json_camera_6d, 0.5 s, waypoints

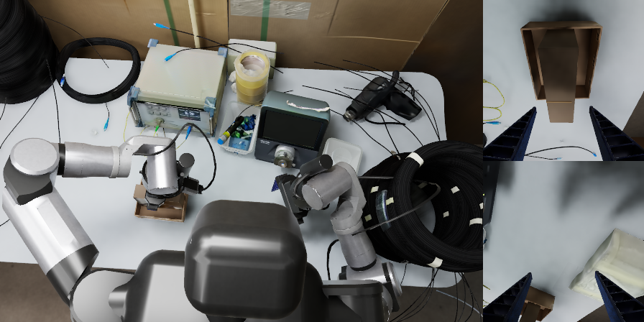R 111 126 1132, -28 23 93, 31 94 -13, 80. L -253 91 1123, -22 31 93, -11 94 -34, 70. Camera 1224, 0 -36 -93
{"right": {"position": [0.111, 0.126, 1.132], "rotation": [0.908, -0.256, 0.331, 0.314, 0.940, -0.133], "gripper": 0.080}, "left": {"position": [-0.253, 0.091, 1.123], "rotation": [0.970, 0.173, 0.169, -0.109, 0.936, -0.335], "gripper": 0.070}}

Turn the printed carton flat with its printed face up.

{"right": {"position": [0.111, 0.126, 1.132], "rotation": [0.908, -0.258, 0.329, 0.315, 0.940, -0.133], "gripper": 0.080}, "left": {"position": [-0.254, 0.101, 1.159], "rotation": [0.970, 0.184, 0.158, -0.121, 0.932, -0.341], "gripper": 0.070}}
